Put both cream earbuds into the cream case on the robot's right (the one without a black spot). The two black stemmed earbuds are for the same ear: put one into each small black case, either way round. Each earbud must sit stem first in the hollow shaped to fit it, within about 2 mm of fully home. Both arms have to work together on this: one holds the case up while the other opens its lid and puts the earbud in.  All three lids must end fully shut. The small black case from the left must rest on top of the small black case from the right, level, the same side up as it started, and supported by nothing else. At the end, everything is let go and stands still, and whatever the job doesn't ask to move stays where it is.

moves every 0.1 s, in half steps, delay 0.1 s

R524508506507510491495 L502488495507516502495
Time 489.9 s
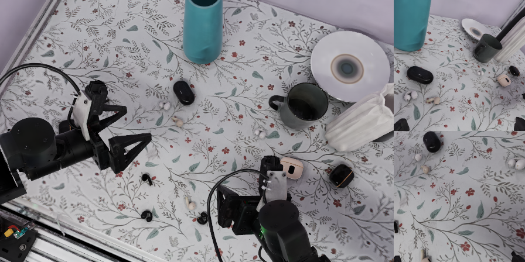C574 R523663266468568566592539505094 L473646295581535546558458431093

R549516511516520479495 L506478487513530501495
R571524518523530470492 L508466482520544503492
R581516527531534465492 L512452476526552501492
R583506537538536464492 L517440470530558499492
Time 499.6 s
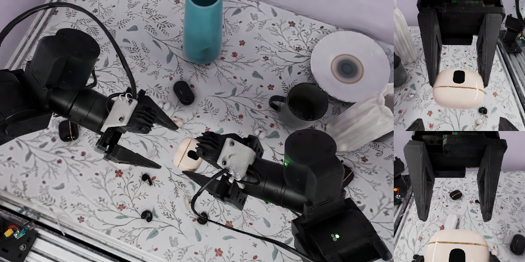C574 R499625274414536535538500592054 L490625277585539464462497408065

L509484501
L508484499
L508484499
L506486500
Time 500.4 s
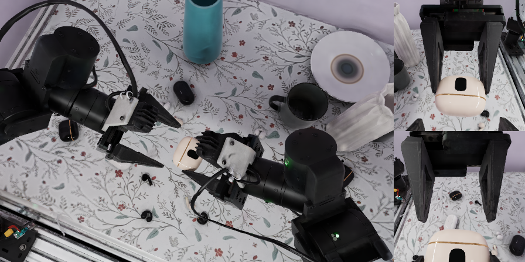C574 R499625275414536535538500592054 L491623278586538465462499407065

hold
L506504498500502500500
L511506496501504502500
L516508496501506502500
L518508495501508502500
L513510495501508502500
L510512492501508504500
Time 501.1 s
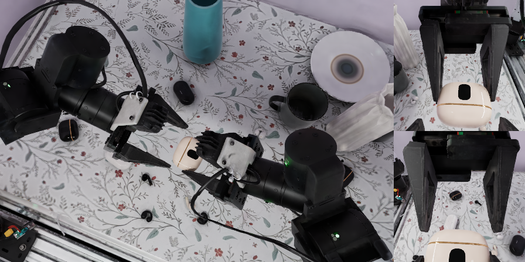C574 R498625275414536535538500592054 L495624278585538463461499408065

L505512490501508504500
L500510489499506503500
L495508493
L493508494
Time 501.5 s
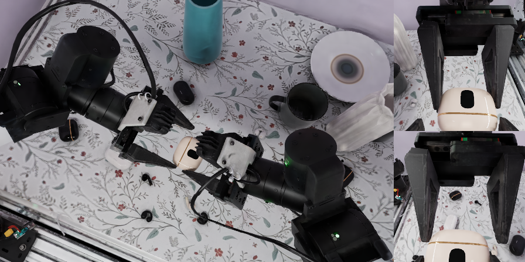C574 R499625275414536536538500592054 L496625277584538462459499409065

L493508494
L493508494499504503495
L493506494499504503495
L493506494499504503492
L496504495498504501492
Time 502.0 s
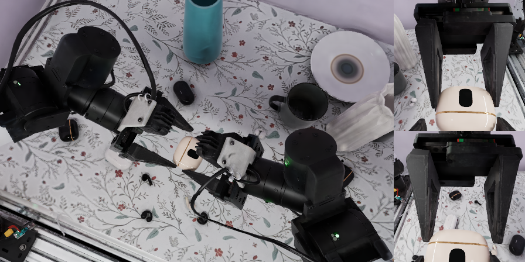C574 R499625275414536536538500592054 L496625277584539461459499409060

L497502497500502500492
L499500498500502500492
L500500500500500500492
L500498500500500500492
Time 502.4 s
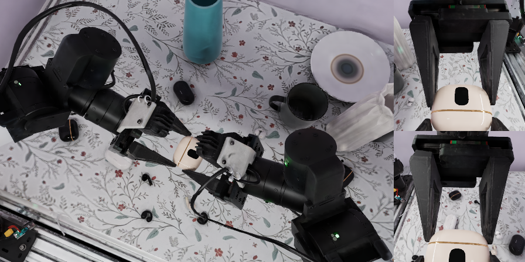C574 R499625275414536536539500592054 L495626276583539460457498410051

L500498500500500500495
L500498500500500500495
L500498500500500500506
hold
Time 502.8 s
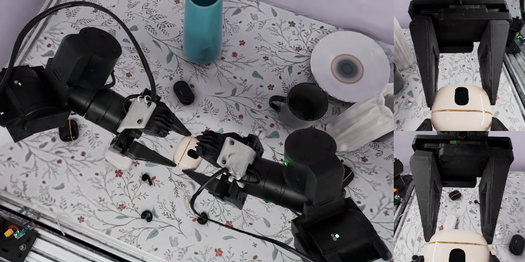C574 R499625275414536536539500592054 L495626276583539460457498410051

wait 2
R500502500507500512500 L498500501494500489500
R502502499511500524500 L498502501490500478500
R502504499517500534500 L498502501486500469500
R502494499522500541500 L499492498483500461500
R500472500528498547500 L501470502485500454500
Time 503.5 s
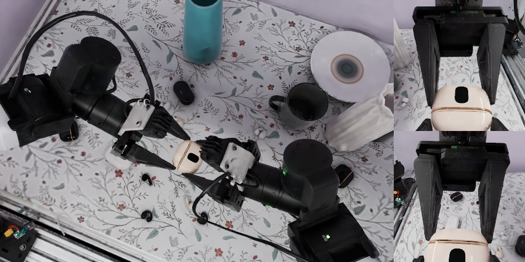C574 R498630274412530536539503592054 L495631276584534458457495410051

R501462502534498549500 L501460504487498449500
R499462503536498550500 L501458502487498449500
R503464501534500549500 L501462502487498449500
R504468499531500548500 L503466501485500450500
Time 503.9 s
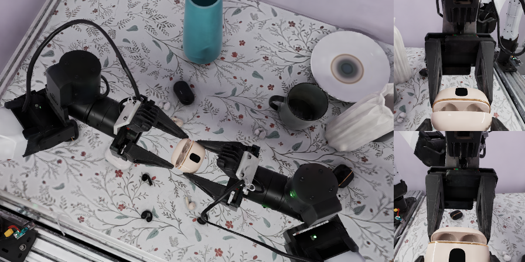C574 R499630275408507538539502592054 L494631277589514457457494410051

R502470495531500548500 L501468497485500450500
R500468489527500537500 L499464492491500460500
R495466482521500526500 L497462486495498470500
R494464479515498516500 L495460482499500479515
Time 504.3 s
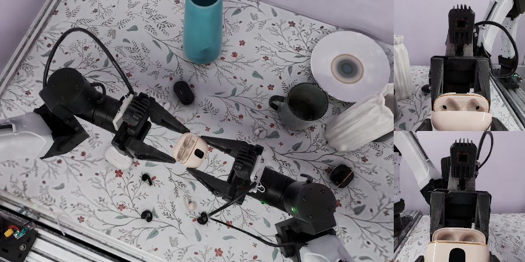C574 R500630277409487539539500592054 L495631279590496457457495410051

R495474481508498510500 L495472482499498487515
R494490485 L497486486497498493511
R502496493 L496494495495496498500
R505500496 L497496499495494498500
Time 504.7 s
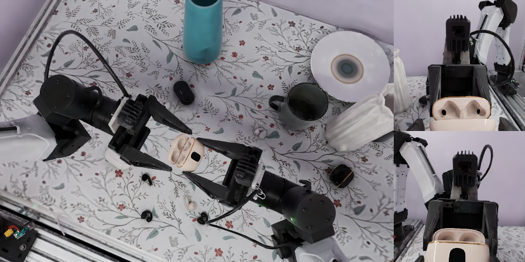C574 R498626275409480537538497593054 L495627276588491454454499411065

R504502499 L499496503497494499500
L501496504499494498500
L501494504
R503496501 L499494503
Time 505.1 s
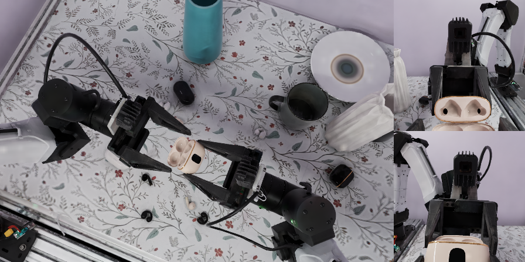C574 R498627274409480537538498593054 L495627276589490456456498410065

R503496501 L500496500
R503496501 L497496499
R501494502 L499496498
R500494500 L499496498
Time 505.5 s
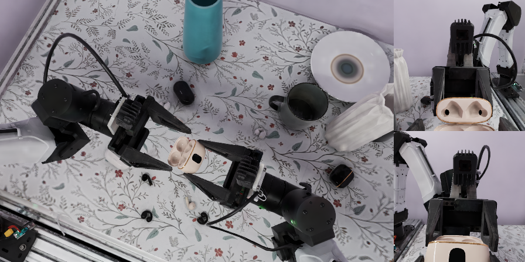C574 R499627274409480537538498592054 L495627277590489457457498410065

R500494500
R500494500
R500496500
R500496500
R500496500
R500496500
R500496500 L473500512505500513495
R500496500 L448498526510500526495
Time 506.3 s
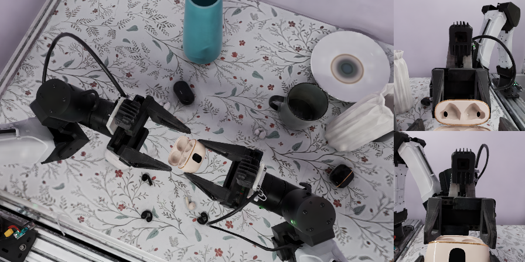C574 R499627274410480538539499592054 L495626277590490457457498410065

R500496500 L440496527512500527492
L443518541514498537492
L459554543514500548492
L483586545511498558492
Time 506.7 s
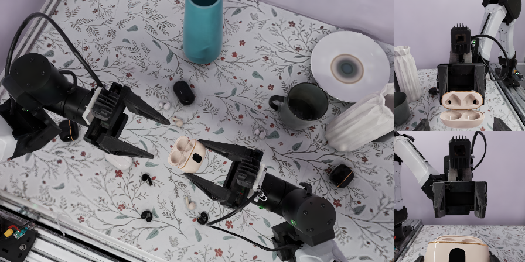C574 R499627274410480538539498592054 L487622281592502460460503409054

L490604542510498560492
L495614538511496562492
L498624541511494564492
L497630542509492563492
